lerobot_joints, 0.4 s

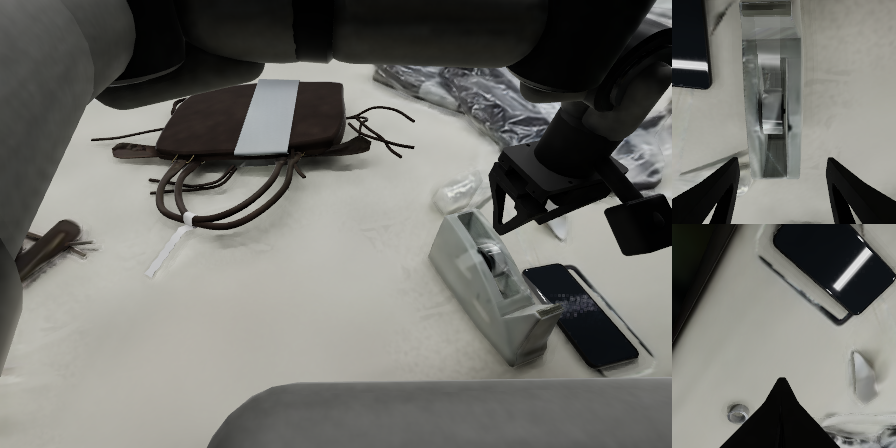R joints -76 103 -66 -103 -5 -59 -75, 316 -405 191, 0 1 -100, 64 77 1, 0. L joints -88 11 -69 -114 -7 22 -89, 336 -167 179, 8 3 -100, -31 95 1, 54. Torso joints 480. Base. Camera 62 59 452, 70 -2 -71, -2 -100 1
{"right_j1.pos": -76.2, "right_j2.pos": 102.8, "right_j3.pos": -65.9, "right_j4.pos": -103.5, "right_j5.pos": -4.8, "right_j6.pos": -58.9, "right_j7.pos": -75.1, "right_grip.pos": 0, "left_j1.pos": -87.9, "left_j2.pos": 11.2, "left_j3.pos": -68.8, "left_j4.pos": -114.2, "left_j5.pos": -7.0, "left_j6.pos": 22.0, "left_j7.pos": -89.1, "left_grip.pos": 60, "t1.pos": 480.0, "forward.pos": 0.0, "left.pos": 0.0, "turn_left.pos": 0.0}

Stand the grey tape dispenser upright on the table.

{"right_j1.pos": -76.2, "right_j2.pos": 102.8, "right_j3.pos": -65.9, "right_j4.pos": -103.5, "right_j5.pos": -4.8, "right_j6.pos": -58.9, "right_j7.pos": -75.1, "right_grip.pos": 44, "left_j1.pos": -87.9, "left_j2.pos": 11.2, "left_j3.pos": -69.7, "left_j4.pos": -113.3, "left_j5.pos": -7.0, "left_j6.pos": 21.9, "left_j7.pos": -88.3, "left_grip.pos": 100, "t1.pos": 480.0, "forward.pos": 0.0, "left.pos": 0.0, "turn_left.pos": 0.0}
